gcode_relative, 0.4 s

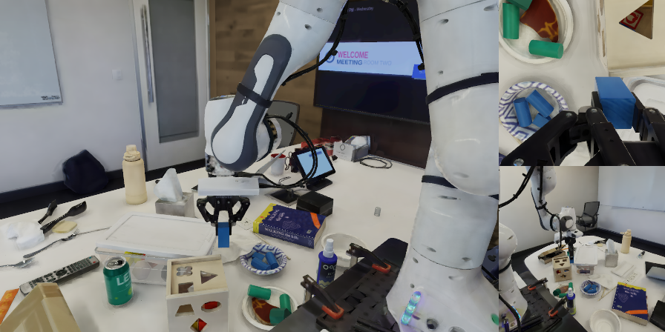R 455 132 213, -1 0 -100, 59 81 -1, 30. Camera -98 571 648, 68 -65 -34, -68 -73 3

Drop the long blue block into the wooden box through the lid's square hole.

G91 G1 X-28.0 Y91.3 Z-2.9 A0.6 B0.3 C4.2 S0.4
